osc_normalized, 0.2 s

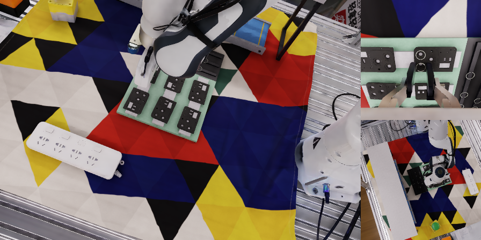R 510 -77 36, 1 0 -100, 0 -100 0, 15. Camera 399 423 743, -1 -49 -87, -94 -30 18

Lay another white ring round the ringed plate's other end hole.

[-0.001, 0.001, 0.005, -0.003, -0.007, -0.001, 0.28]
